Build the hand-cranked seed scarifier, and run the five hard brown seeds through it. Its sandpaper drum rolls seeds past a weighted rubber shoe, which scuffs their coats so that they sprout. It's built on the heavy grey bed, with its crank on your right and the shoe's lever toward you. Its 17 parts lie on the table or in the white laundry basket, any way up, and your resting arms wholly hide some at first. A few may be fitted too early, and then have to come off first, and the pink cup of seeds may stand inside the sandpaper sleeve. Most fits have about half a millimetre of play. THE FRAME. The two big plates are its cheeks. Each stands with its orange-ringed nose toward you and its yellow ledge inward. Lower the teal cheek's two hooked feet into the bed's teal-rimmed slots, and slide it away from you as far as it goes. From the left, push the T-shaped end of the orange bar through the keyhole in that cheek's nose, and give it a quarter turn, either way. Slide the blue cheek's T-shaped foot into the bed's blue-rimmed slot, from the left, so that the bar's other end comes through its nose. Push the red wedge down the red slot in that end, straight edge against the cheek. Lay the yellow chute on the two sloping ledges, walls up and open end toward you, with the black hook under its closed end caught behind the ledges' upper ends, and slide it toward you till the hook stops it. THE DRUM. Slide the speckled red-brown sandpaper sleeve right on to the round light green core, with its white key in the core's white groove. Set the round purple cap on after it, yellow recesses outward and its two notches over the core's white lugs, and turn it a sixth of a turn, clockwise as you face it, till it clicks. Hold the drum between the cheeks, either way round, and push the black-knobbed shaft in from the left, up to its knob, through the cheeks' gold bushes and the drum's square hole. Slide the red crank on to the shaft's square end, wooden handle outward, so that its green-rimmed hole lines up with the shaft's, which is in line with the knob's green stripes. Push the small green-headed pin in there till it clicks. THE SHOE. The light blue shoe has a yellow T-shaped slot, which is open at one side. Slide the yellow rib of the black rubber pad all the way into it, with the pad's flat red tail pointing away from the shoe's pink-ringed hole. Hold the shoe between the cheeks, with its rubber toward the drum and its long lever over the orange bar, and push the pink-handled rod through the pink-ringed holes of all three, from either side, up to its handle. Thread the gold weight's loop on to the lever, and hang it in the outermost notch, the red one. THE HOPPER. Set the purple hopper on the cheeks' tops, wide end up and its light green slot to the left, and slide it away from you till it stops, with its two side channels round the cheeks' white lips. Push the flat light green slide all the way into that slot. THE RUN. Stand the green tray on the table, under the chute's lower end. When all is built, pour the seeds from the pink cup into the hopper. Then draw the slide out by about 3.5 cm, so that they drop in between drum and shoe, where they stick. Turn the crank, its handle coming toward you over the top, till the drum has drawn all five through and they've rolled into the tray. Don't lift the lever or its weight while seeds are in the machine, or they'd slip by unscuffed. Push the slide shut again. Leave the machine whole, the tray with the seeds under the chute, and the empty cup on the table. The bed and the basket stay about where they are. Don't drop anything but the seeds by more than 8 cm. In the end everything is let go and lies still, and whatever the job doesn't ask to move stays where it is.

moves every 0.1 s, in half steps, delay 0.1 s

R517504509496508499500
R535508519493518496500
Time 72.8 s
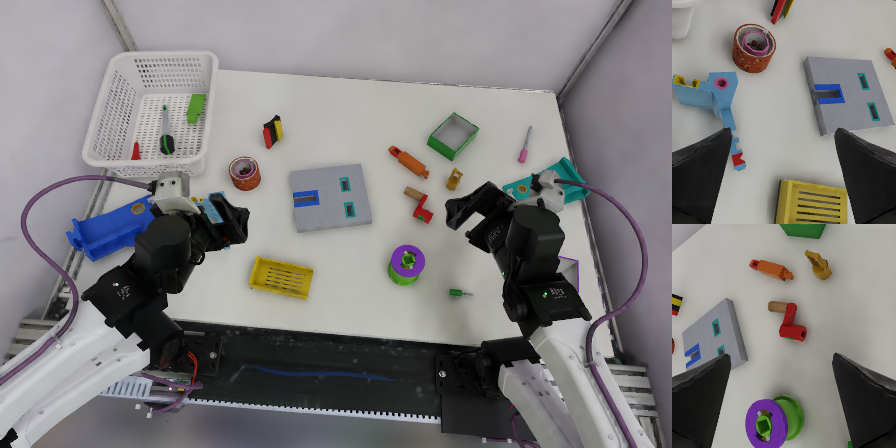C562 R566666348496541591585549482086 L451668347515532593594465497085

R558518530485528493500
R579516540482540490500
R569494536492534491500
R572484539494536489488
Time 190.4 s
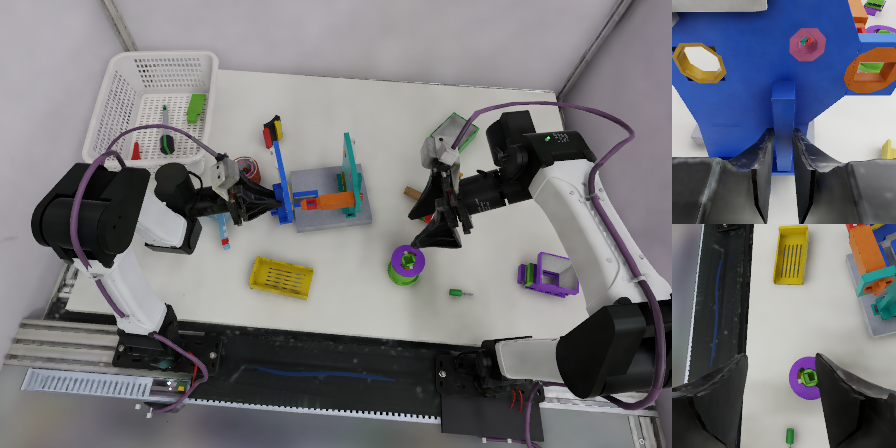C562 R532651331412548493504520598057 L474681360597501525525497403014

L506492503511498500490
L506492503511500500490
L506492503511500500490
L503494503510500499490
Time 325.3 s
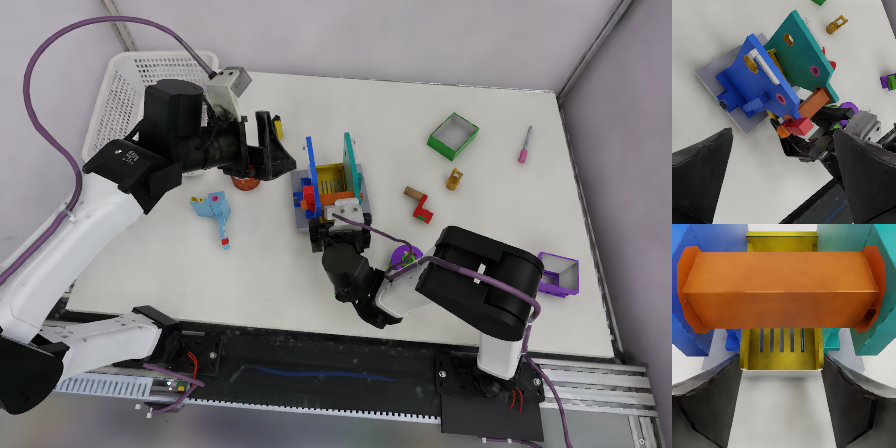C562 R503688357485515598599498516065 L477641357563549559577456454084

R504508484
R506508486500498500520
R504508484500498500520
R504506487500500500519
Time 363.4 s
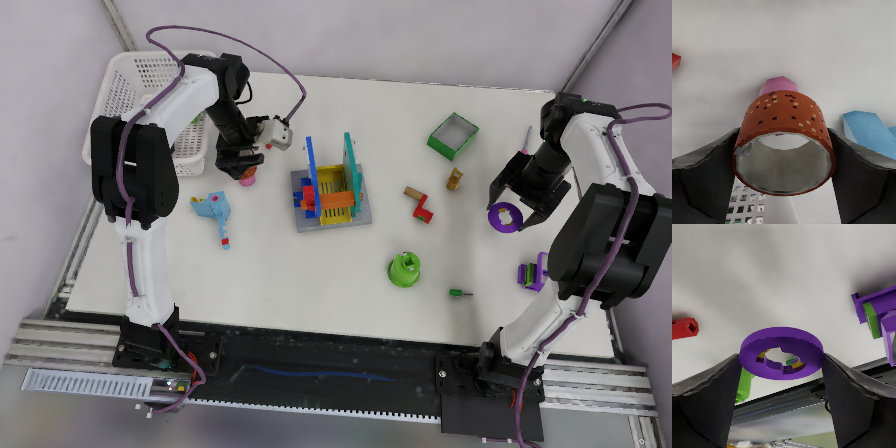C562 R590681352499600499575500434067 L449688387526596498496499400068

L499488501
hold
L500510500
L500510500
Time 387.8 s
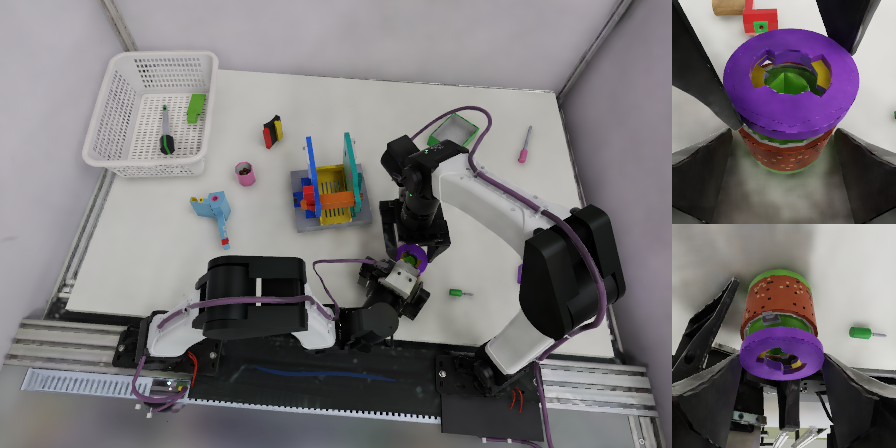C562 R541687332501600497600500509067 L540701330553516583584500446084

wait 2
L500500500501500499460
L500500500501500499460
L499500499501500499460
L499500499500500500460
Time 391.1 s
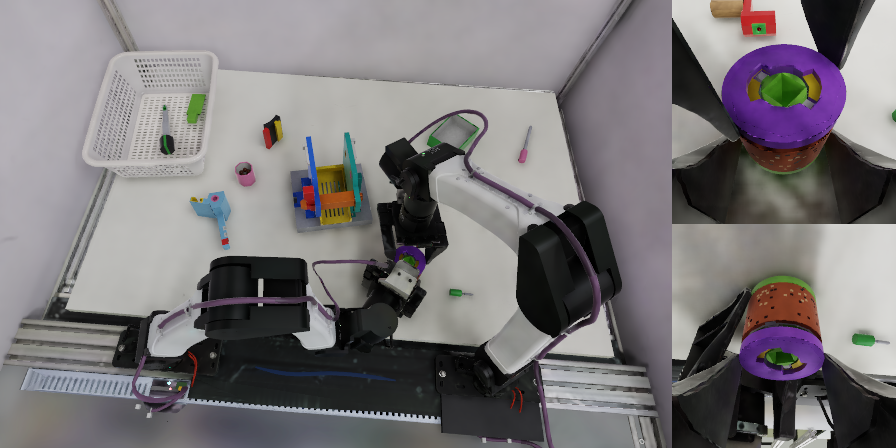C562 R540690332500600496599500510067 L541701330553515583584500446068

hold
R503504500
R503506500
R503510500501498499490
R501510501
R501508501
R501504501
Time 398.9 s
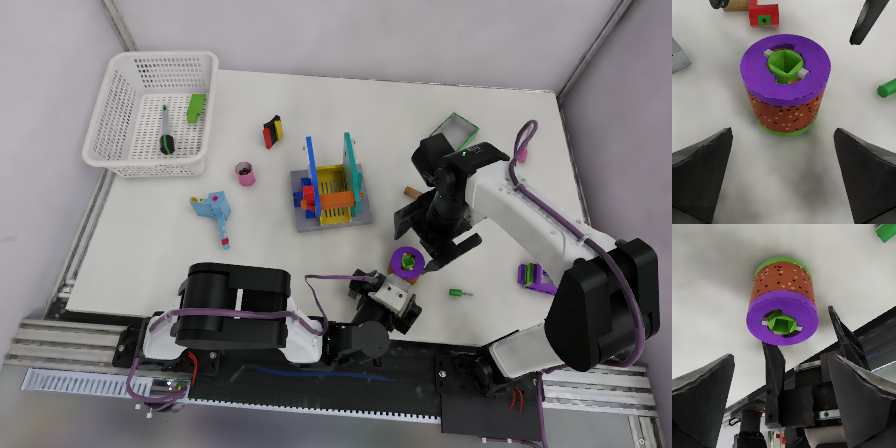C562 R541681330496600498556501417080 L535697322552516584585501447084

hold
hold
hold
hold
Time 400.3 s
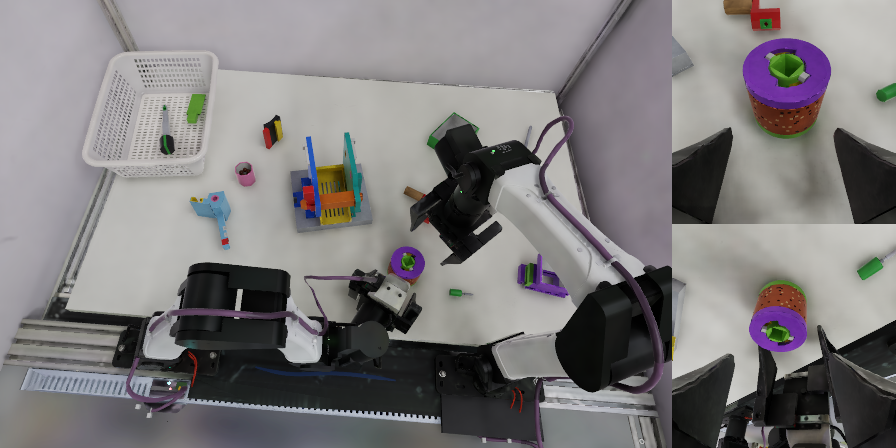C562 R550675333499599512565510425080 L535697322552515584585500447084

R566472502517470483500
R574464503520468480500
R576462504521464479500
R565470503517470483500
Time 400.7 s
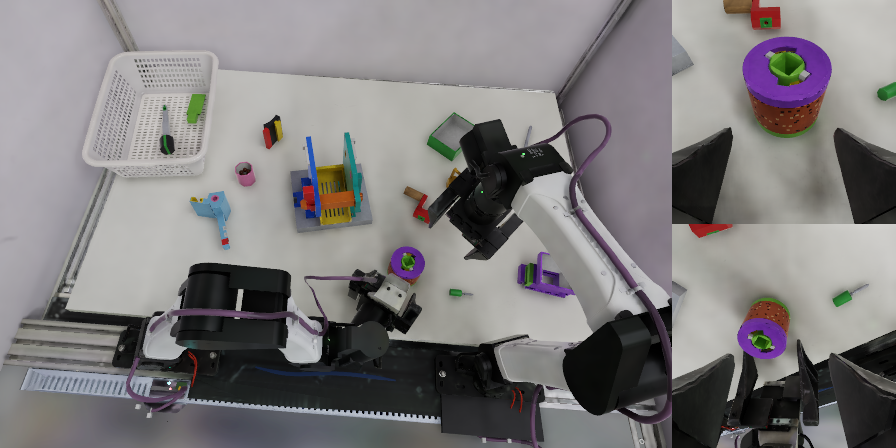C562 R560670334504598521575511435080 L535697322552515584585500447084

R571462506521468482500
R573458509524464482500
R562464512521468485500
R566458516526466483505
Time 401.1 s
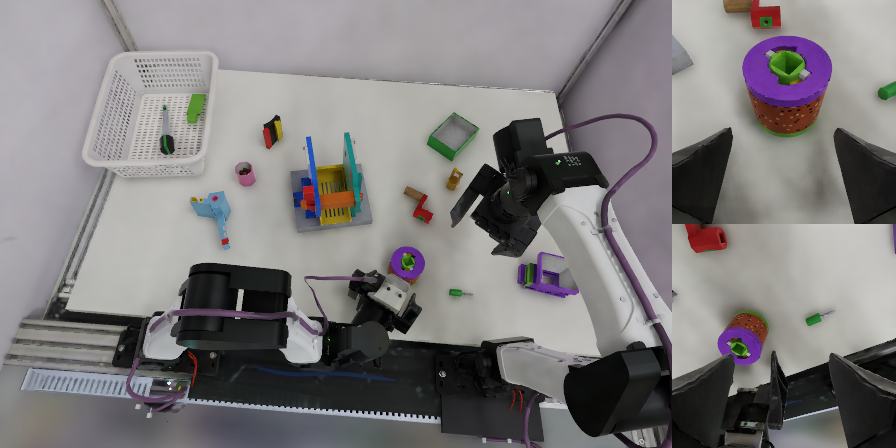C562 R571665334507595531583512445080 L535697322552515584585500447084

R566456522528462483505
R555462522526468486500
R558456525528464486500
R558450527530458485500
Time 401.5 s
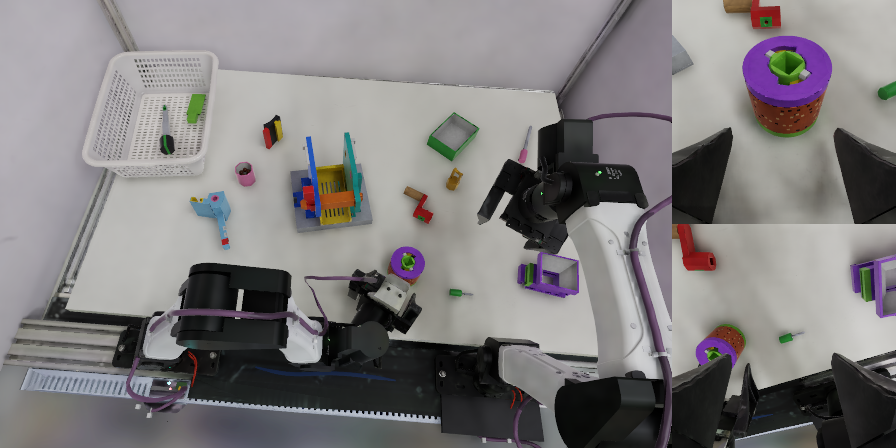C562 R580660335510591540589510456084 L535697322552515584585500447084

R548458526527464488500
R555452527530460485500 L499474484
R555448530533454485500 L495450469
R562444532535454485500 L488424456499498501500
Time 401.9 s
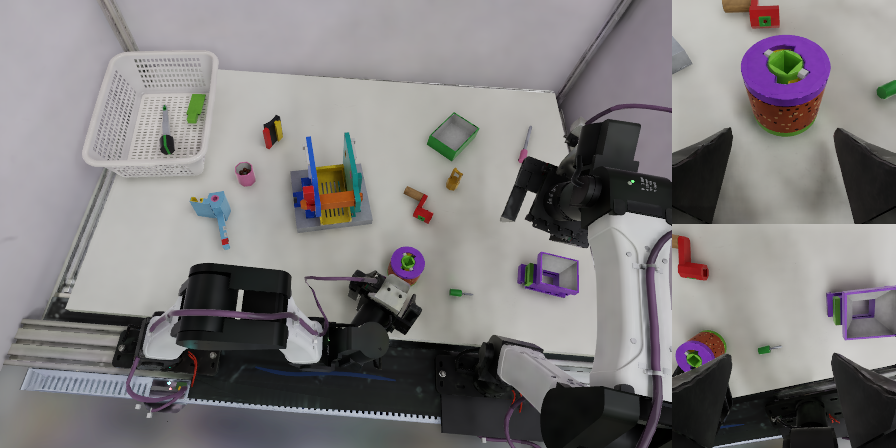C562 R590655336509587549595508469084 L535697320553516583584502446084

R563442533537456483500 L482400456
R539450531533458485500 L478410472497492497500
R532452530531460483500 L473426479499492504500
R531454529531462483500 L470442481500494511500
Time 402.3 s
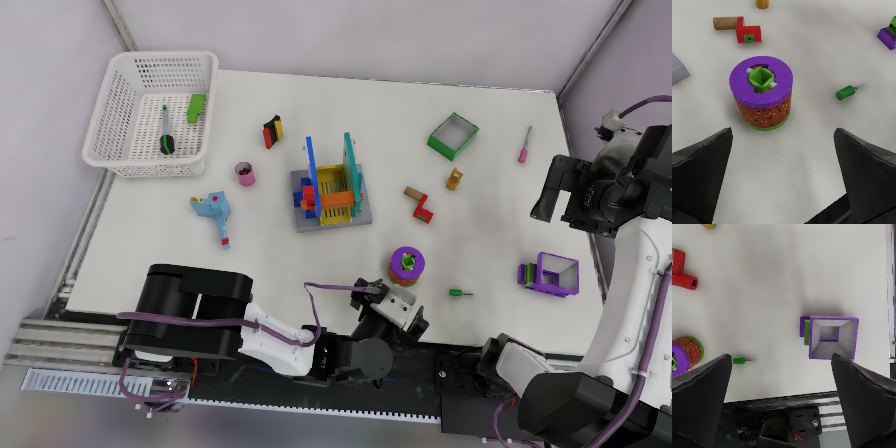C562 R599650338507581559598505482084 L536683311556515581582498443084

R531456526528468483500 L479444484503498523500
R528458526527472485500 L490436487504502530500
R514466526523476489500 L503444500505508540500
R505474526518482493500 L507462513505512548500
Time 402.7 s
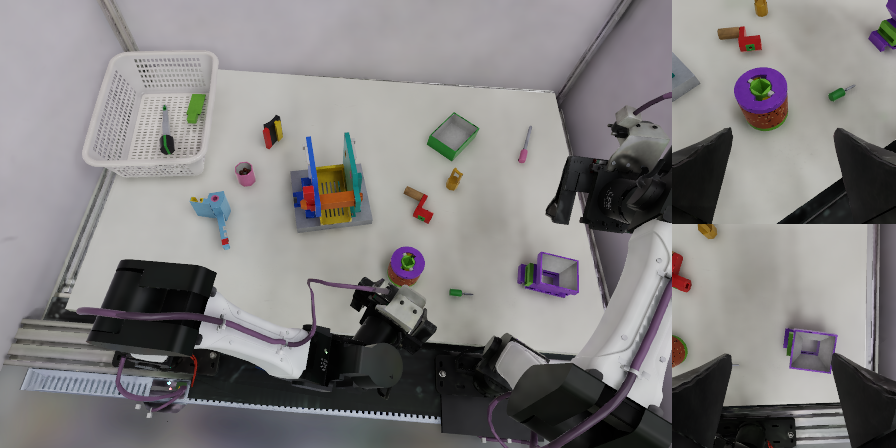C562 R604646338505576565600501491084 L537674308556520580581505442084

R501480524516486496500 L510486521504518558500
R500482523513490496500 L511498528504520564500
R501482521513492496500 L512506533501524564500
R501482521513492496500 L511518531501526566500
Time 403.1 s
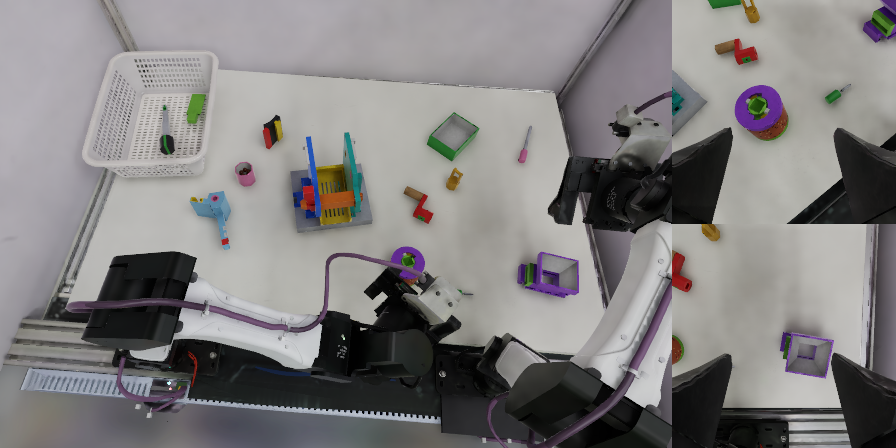C562 R604646339504575566600500494084 L542668311558531575573521435084

R501484518511494497500 L507534533498528569500
R501488513507494499500 L503536534495528569500
R501494507 L500534534492530566500
L494530534490532564500
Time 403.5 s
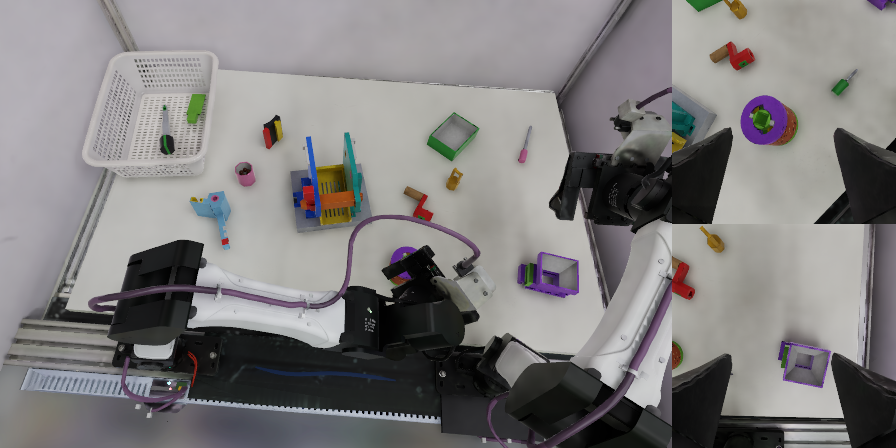C562 R604643341503571570600499497084 L546670315556548567556537426084

R501504499 L488532534487532561500
R500506497 L484532532484534561500
R500506497 L478532532481534558500
R500504497 L473530529478536555500
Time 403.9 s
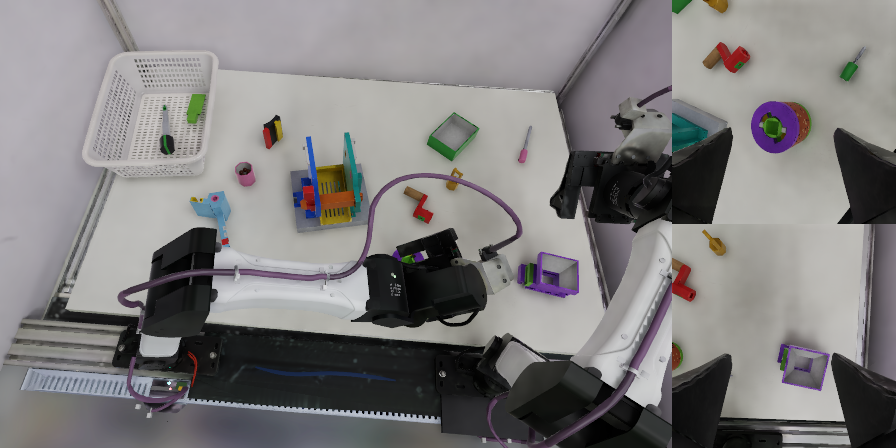C562 R604643342502571571600499498084 L548672321552565555536543417084

R500504497 L466528528474536554500
R500504497 L460526525473536552500
R500504497 L455524522468538548500
R500504497 L448524518466538548500
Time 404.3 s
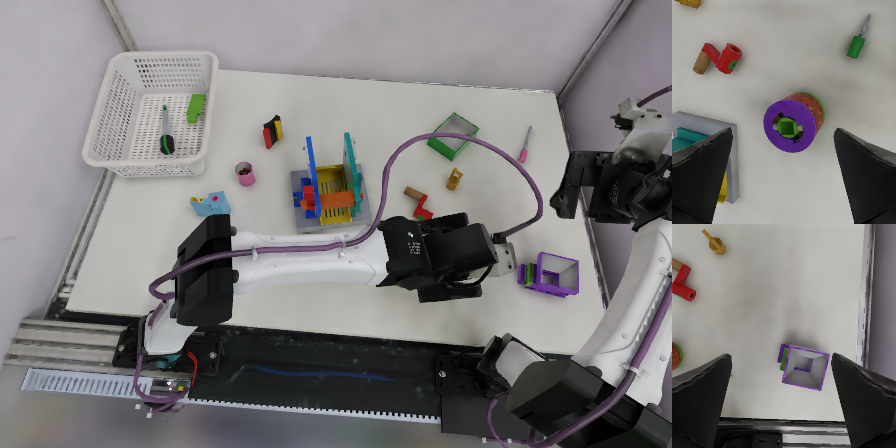C562 R604643342502571571600499498084 L547674326544580540514537408084

R500504497 L440520514461538543500
R500502497 L438516511459538541500
R500502497 L432514502454536536500
R500504497 L429510497453536532500
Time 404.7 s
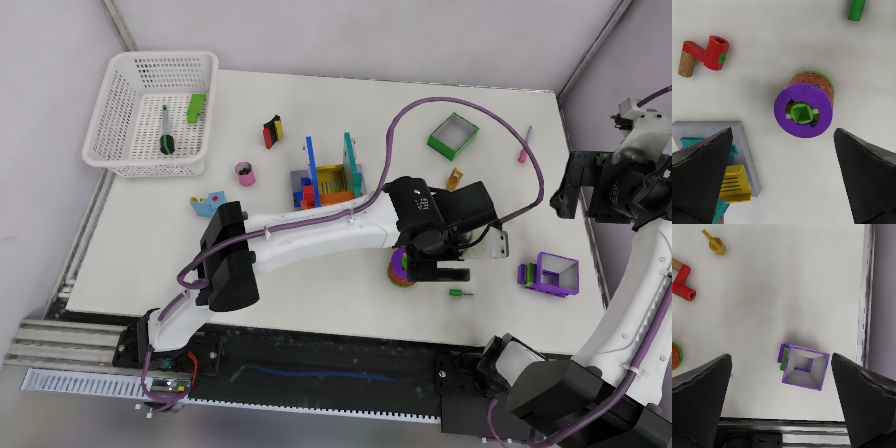C562 R604643342502571571600499498084 L542674331536591520495523403084

R500504497 L438520488459530526500
R500502497 L448530481466524522500
R500502497 L461536477474518517500
L475526480480514511500
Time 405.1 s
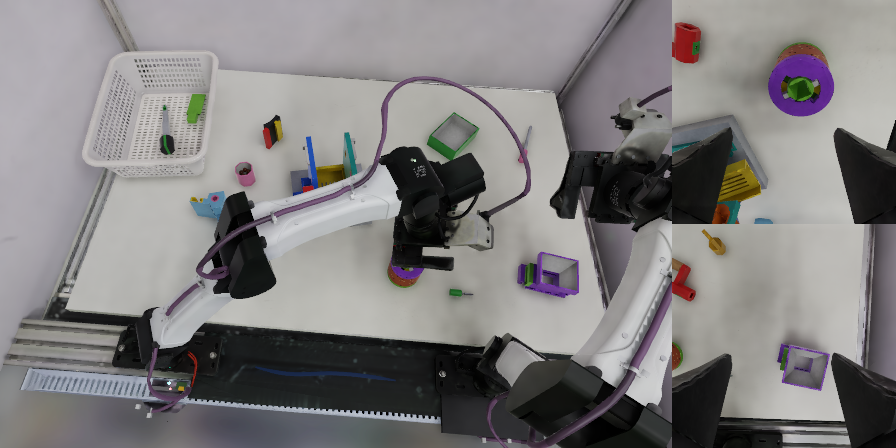C562 R604643342502571570600499498084 L536677331529596502484507402084

L482522487486508508500
L482526490489504508500
L485530493491502508500
L485530493493502507500
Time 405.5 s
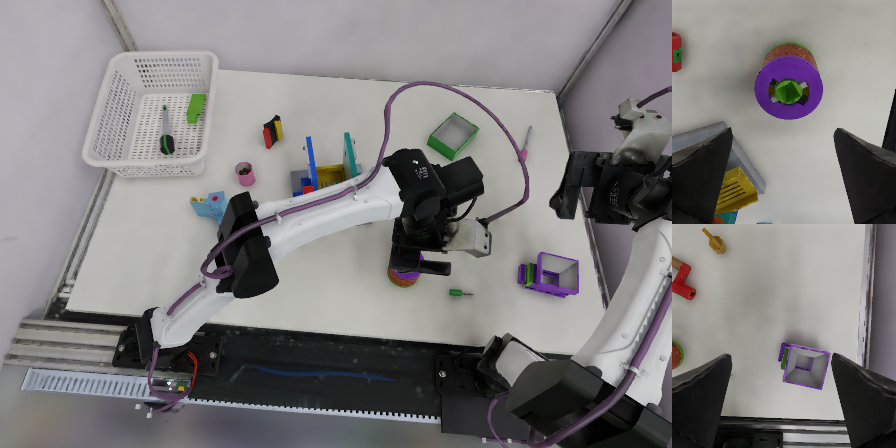C562 R604644341502571570600499498084 L536678330528596498481504402084

L487532493493502507500
L489526494494502506500
L492516494494502503500
L489516494494502503500
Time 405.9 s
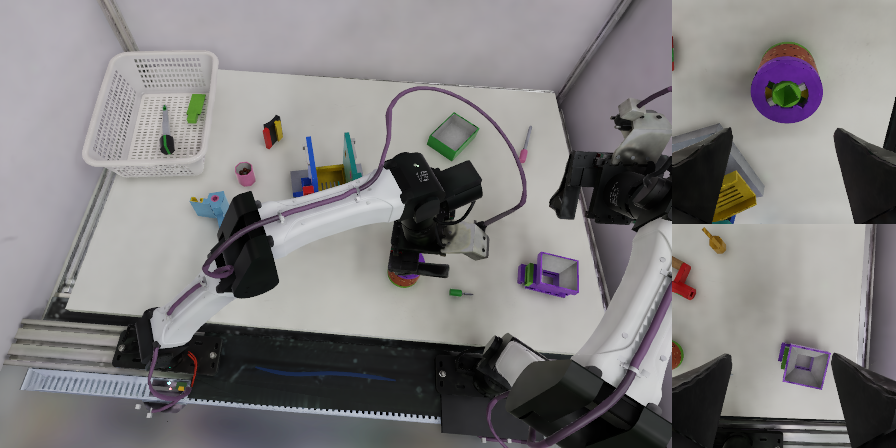C562 R604644341502571570600499498084 L536680330528596498481504402084

L487516493494502506500
L487512493494502506500
L489506494496502504500
L489506494496502504500
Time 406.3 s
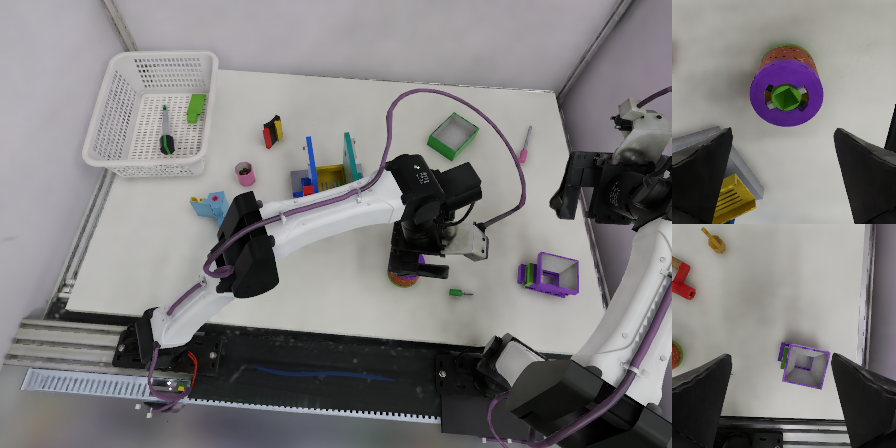C562 R604644341502571570600499498084 L536681330527596497481503402084

L487506496496502504500
L489504497
L490502498
L493498501
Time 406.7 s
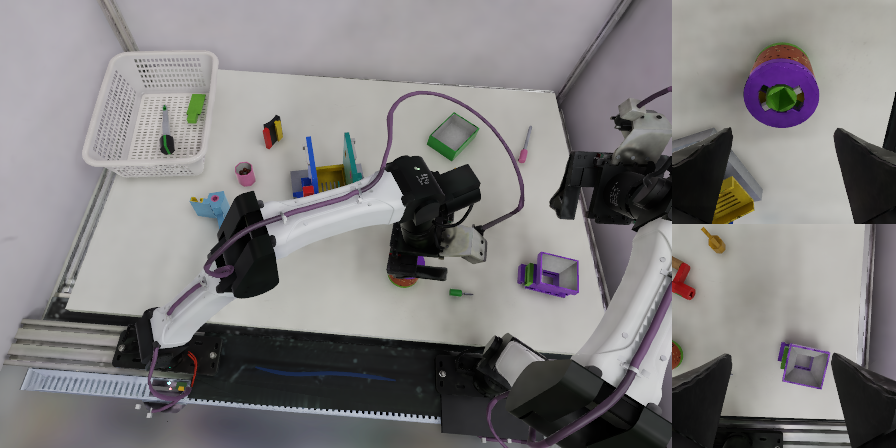C562 R604644341502571570600499498084 L536682329526596495479501402084

L494498503
L496496501
L499496501
hold
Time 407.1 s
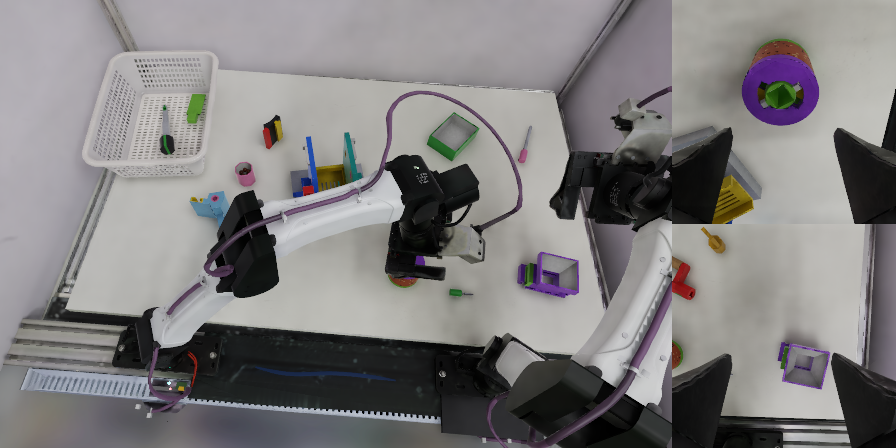C562 R604644341502571570600499498084 L535683329525597495480500402084

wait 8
L503512497
L506526494
L511536494
L521532499
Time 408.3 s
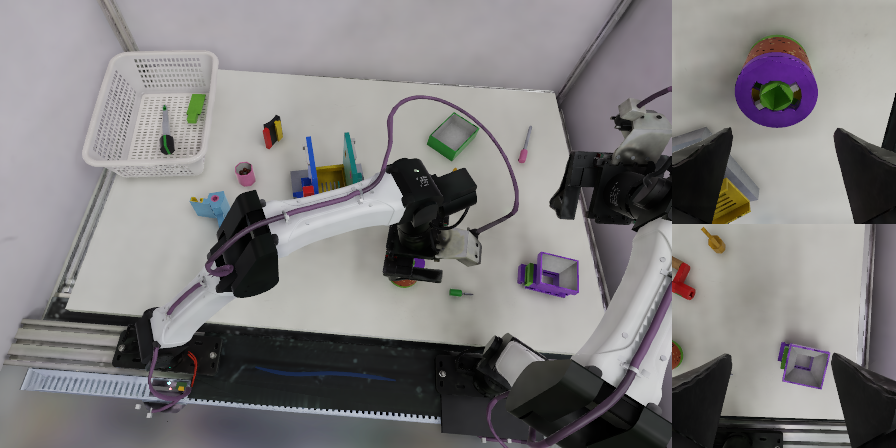C562 R604644341502571570600499498084 L533687328521597494480498402084

L530528502503500492500
L531534500503500492500
L530540499503500494500
L528548497
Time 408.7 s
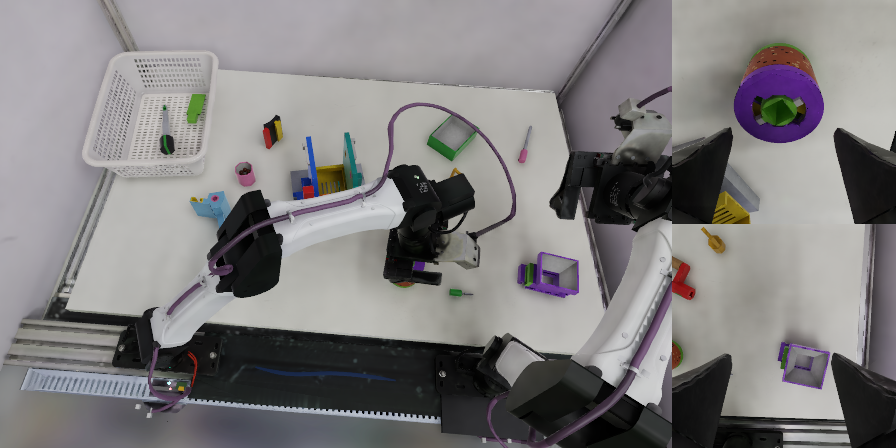C562 R604644341502571570600499498084 L535690329524597495479500402084

L527550496
L524558496
L520560495
L518556493
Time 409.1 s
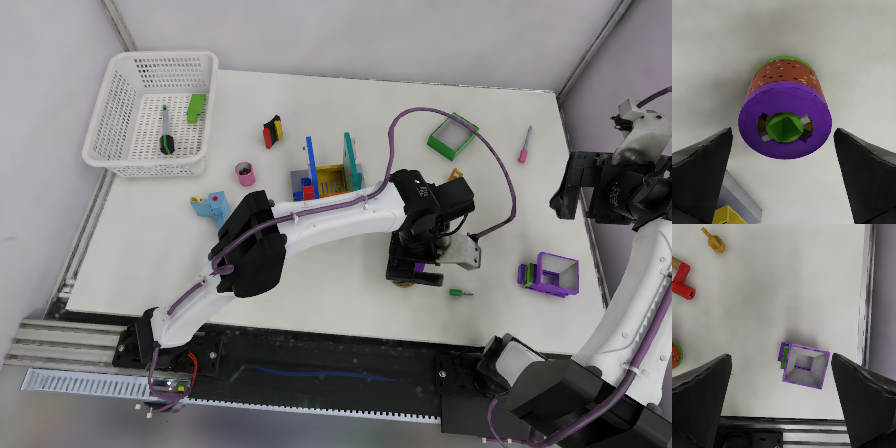C562 R604644341502571570600499498084 L537693329526597495479501402084

L517544494
L514536494
L511532494
L509530494
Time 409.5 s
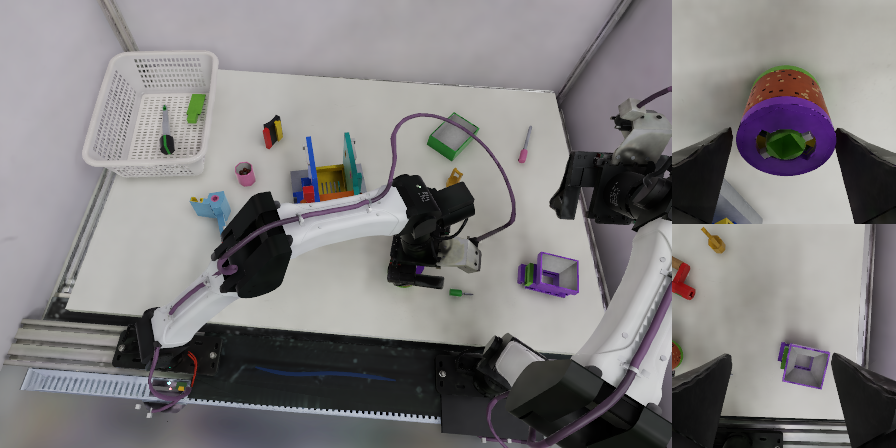C562 R604644341502571570600499498084 L538695330526596495479501402084

L507530493
L507530493
L506528494
L504520496
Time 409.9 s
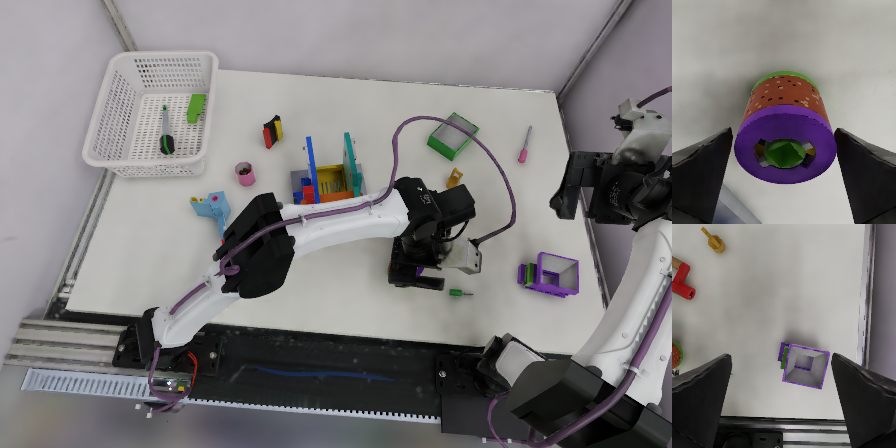C562 R604644341502571570600499498084 L538698329525597495479500402084

L503508500500500500460
L501498504501500499460
L500494503501500499460
L499496501501500499460
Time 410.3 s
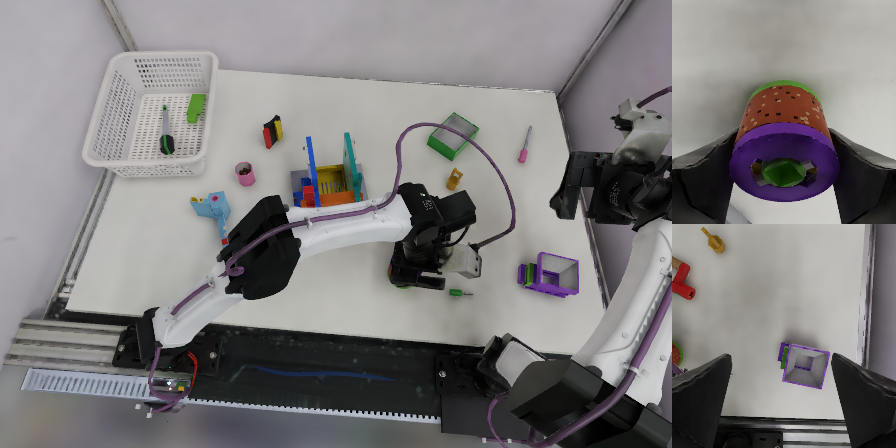C562 R604644341502571570600499498084 L539700328525597495480500402068

L500496500500500500460
L499496501500500500460
L499482501
L500468500
L500448500
L500428500
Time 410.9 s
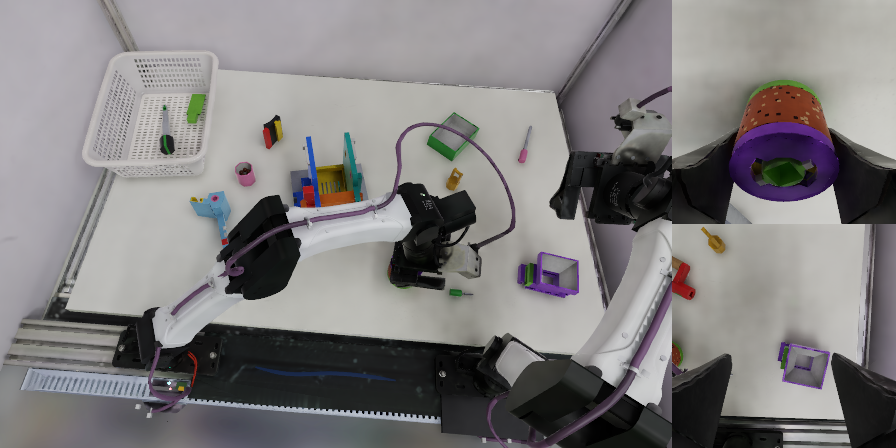C562 R604644341502571570600499498084 L538699328524597494480499402068

L504424501
L500432500
L496456499
L492476497
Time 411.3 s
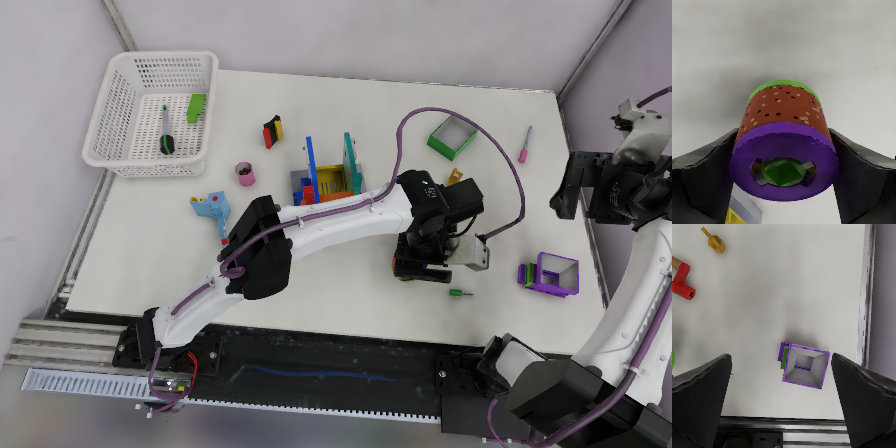C562 R604644341502571570600499498084 L539690329526596495480501402068

L494486497
L499486499
L503484500
L503484503
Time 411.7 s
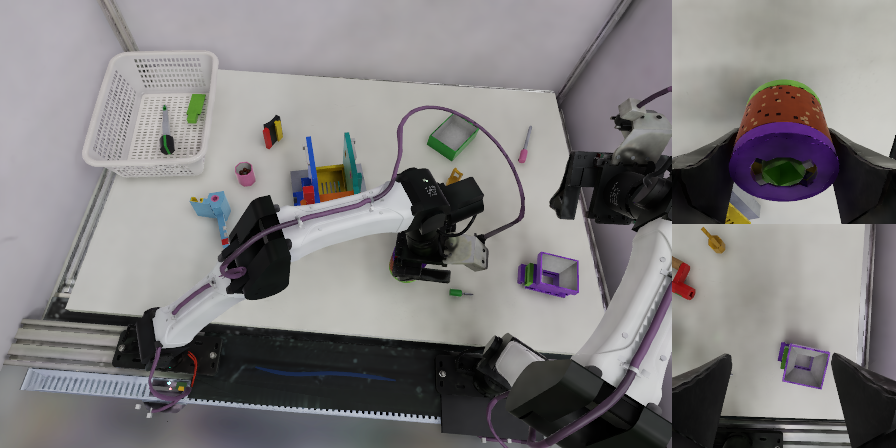C562 R604644341502571570600499498084 L538690328524597494480499402068

L504484501
L503488503
L503492500
hold
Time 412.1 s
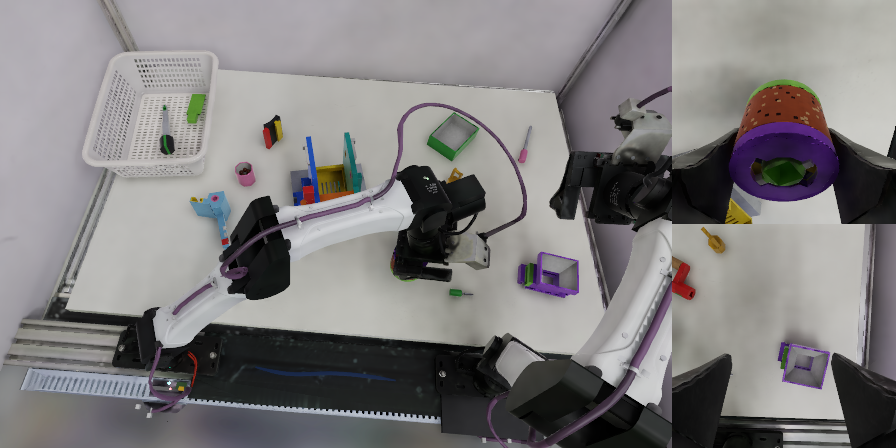C562 R604644341502571570600499498084 L539688328525597495480500402068

hold
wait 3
L497488506493494496490
L496474510487486493490
L494452514476476487490
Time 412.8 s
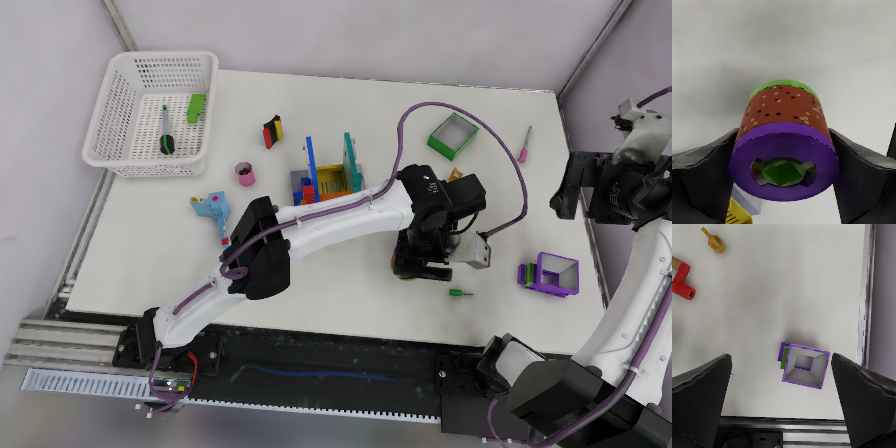C562 R604644341502571570600499498084 L539687328525597494480499402068

L493432521468468481490
L490422521461464480490
L484420515456464481490
R479492501501490499500 L484418504453466481490
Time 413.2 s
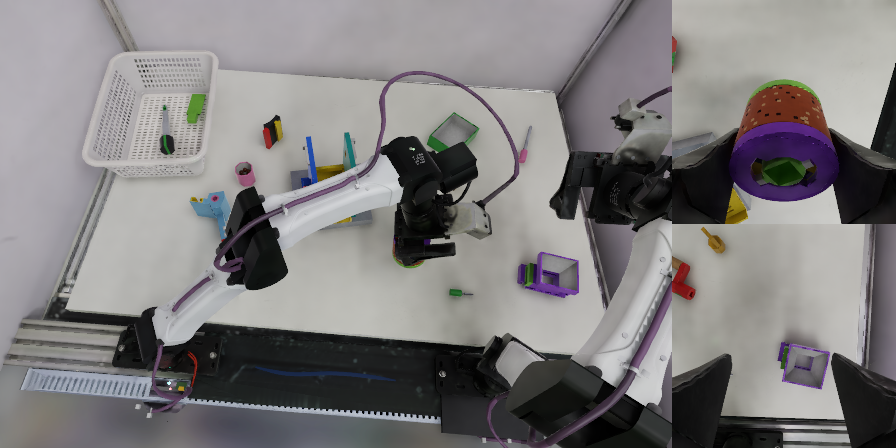C562 R604644341502571570600499498084 L538676334536592488496489401068

R458484502503480500500 L484422496451468481490
R429474502504470499500 L483428491451470481490
R409464499507460499500 L485432493452470483490
R414464495507462499500 L489444491459476484490
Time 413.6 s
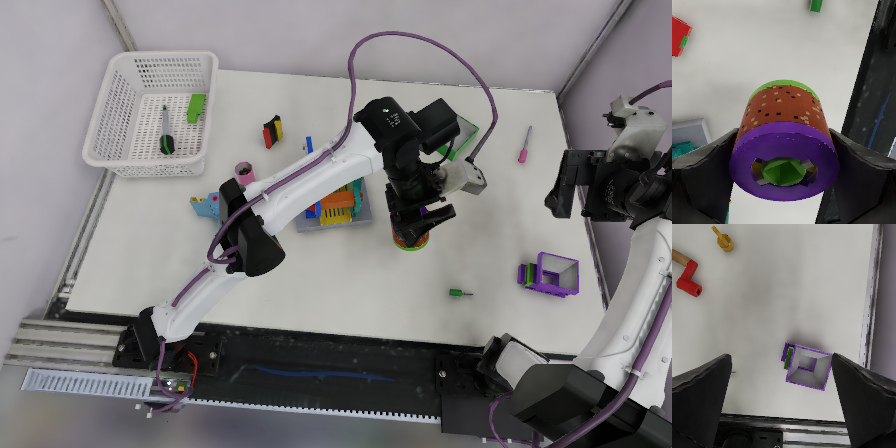C562 R598642343497571570600498507084 L536666337546586479510471405068

R412462488508462500500 L494430494463476480490
R410464488508460500500 L497426494463476477490
R414470489507462501500 L497422494466478477490
R410468488507460501500 L497412500468476473490
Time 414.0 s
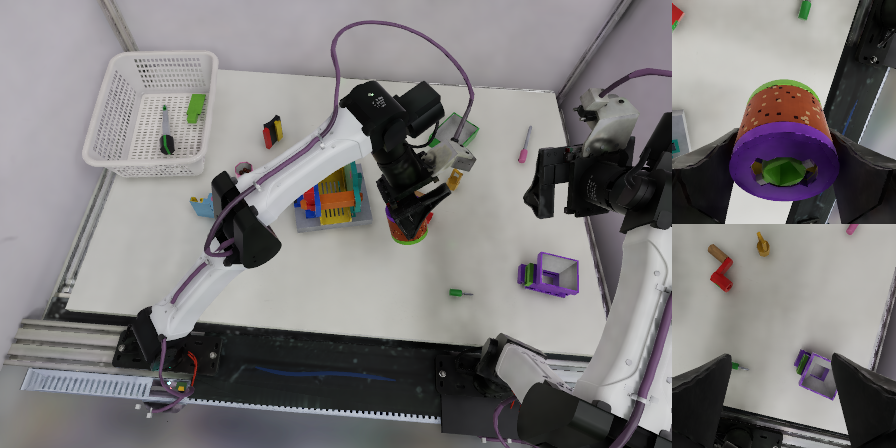C562 R586636342485568571597496524084 L535662338552581473521457412068

R410466485507460501500 L499404504469476471490
R417468487507462501500 L501406501473478470490
R412466485507460501500 L501404504472476469490
R411464484507460501500 L503406506471476467490
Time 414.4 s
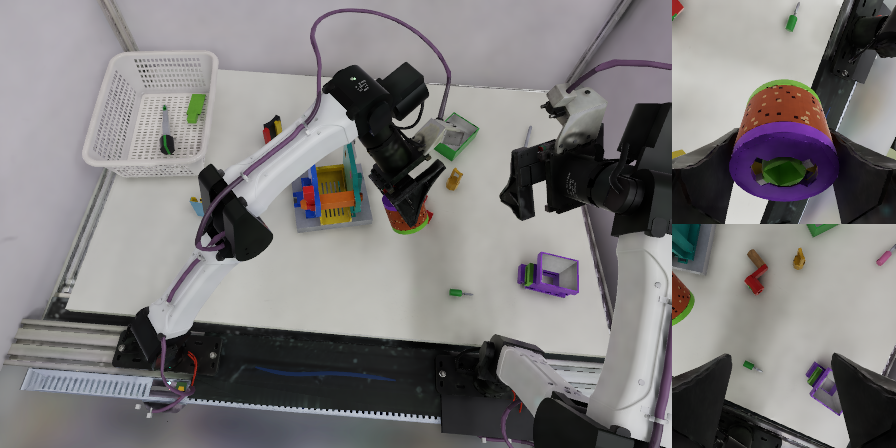C562 R575632342473566570591495540084 L534656340560575472530446421068

R421470485504464501500 L504412504473480467490
R418470485504462501500 L504414510473478467490
R420472487504464501500 L501418510472478466490
R427476488501466501500 L501422507473480467490
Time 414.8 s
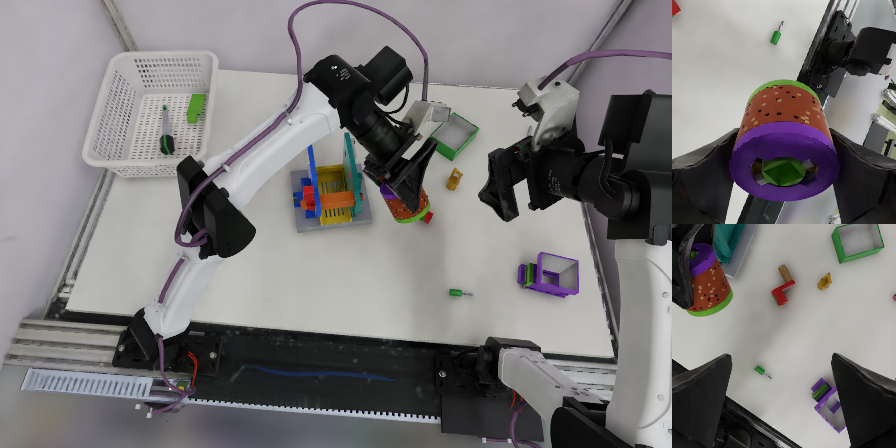C562 R563626341460564566582492556084 L534650343569567472535435433068

R420472487504464501500 L497418506473480464490
R421470488504464501500 L496412507472480463490
R429476488503468500500 L494418503476484464490
R428474487503468500500 L489418503476486464490
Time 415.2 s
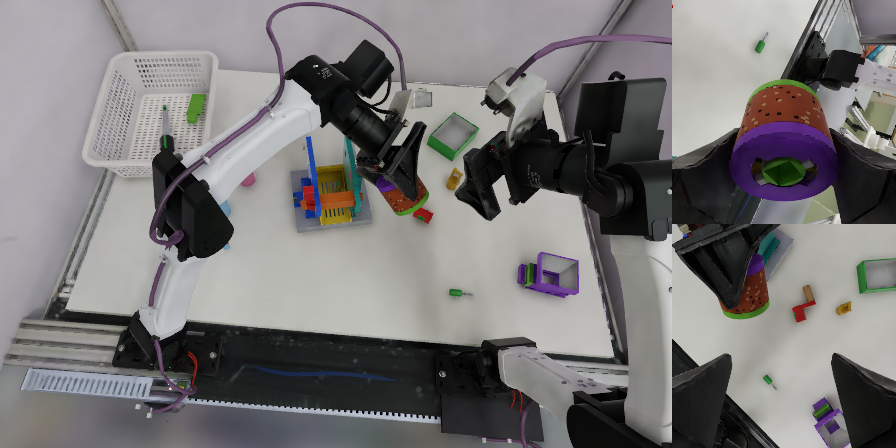C562 R550621340448562559569490571084 L532645345577558474539425447068

R434478487504472499500 L486422500476488464490
R441480488504474499500 L484428496476490467490
R448490492503480500500 L483432494480492469490
R459498501501486499500 L485434493485496470490
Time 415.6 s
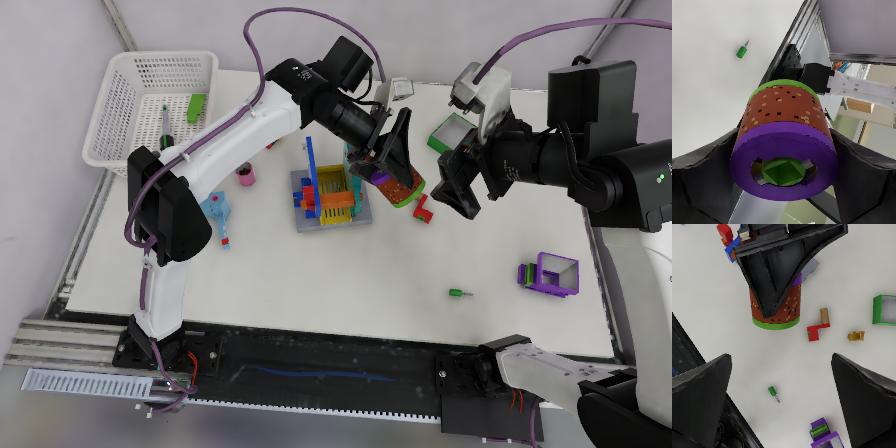C562 R540618338440561552558489581084 L530641347583550476538417460068

R465504507501490499500 L486440489489498472490
R466502508503492500500 L486442489492500474490
R473496510504496501500 L487448490493502476490
R479496510506498503500 L487448490495504477490
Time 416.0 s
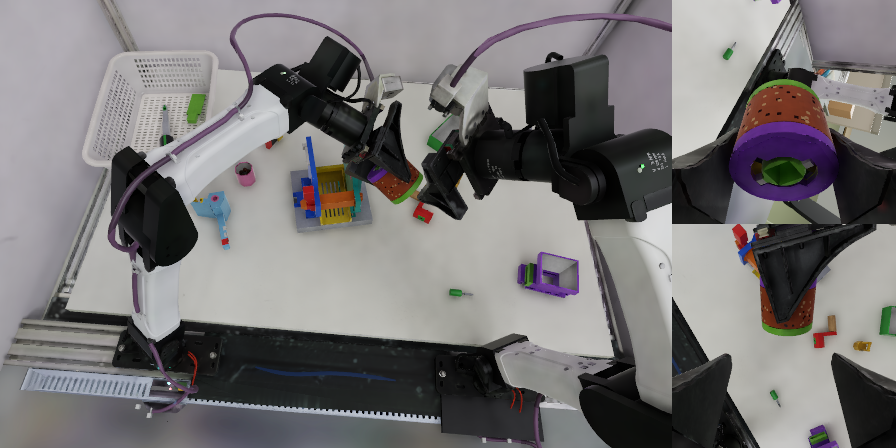C562 R536620339438562548554489584084 L529639347587544476535413466068

R482502513 L486452489496504479490
R480506514 L483456486496504479490
R479512515 L482456484497504480490
R482514513 L483454486497504480490
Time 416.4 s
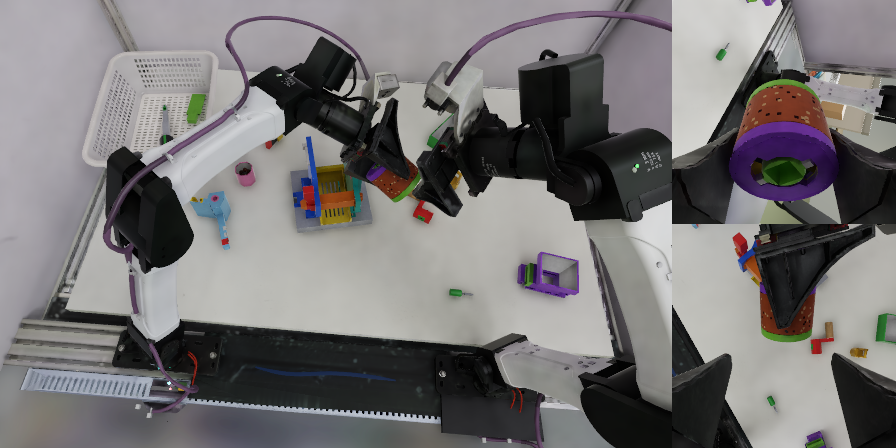C562 R534619340437561549553487584084 L528638347588542476534411470068

R486512511 L486454489500504480490
R490510507 L489458489502506482490
R490510504 L487460487502506484490
R491510503 L487462487502506484490
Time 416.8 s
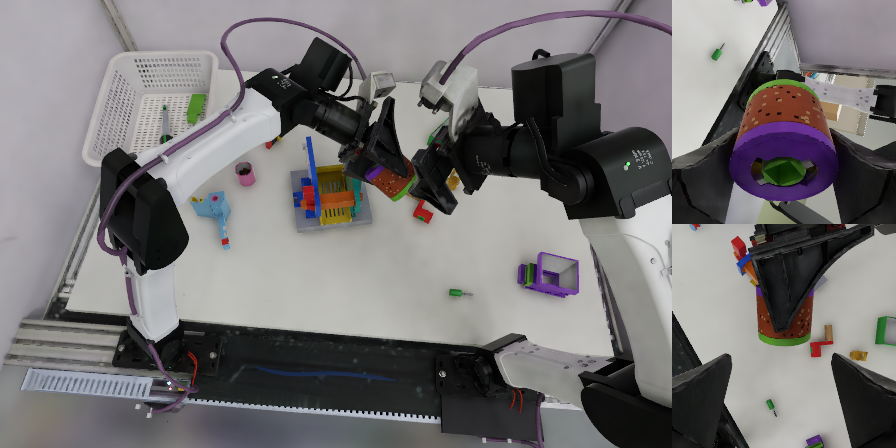C562 R533620341437560549554487583084 L528637347589540477533410471068

R493508501 L489462489502506484490
R496502501 L489466489503506486490
L494474491503506489490
L497488494500504494490
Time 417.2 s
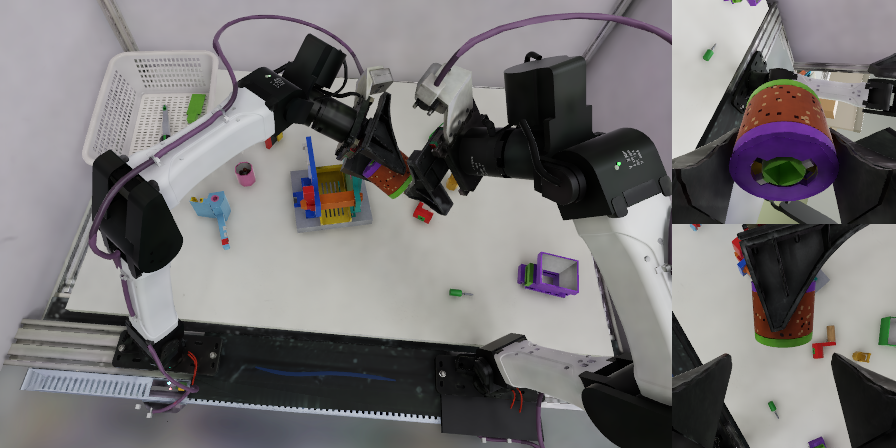C562 R532621341437561549554488583084 L526632346591535475527409469068

hold
L501510501
L501510501
L501510504
